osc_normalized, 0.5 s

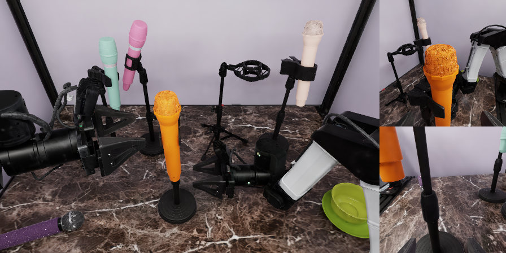R 263 -29 118, 1 100 -5, 100 -1 -6, 55. L 171 89 354, 40 -91 -6, -91 -40 -3, 70. Camera -171 -21 648, 77 2 -64, 2 -100 -1

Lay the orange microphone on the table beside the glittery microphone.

[-0.021, 0.009, 0.000, 0.004, -0.008, 0.067, -0.19, -0.010, -0.028, -0.009, -0.023, -0.004, -0.013, -0.49]
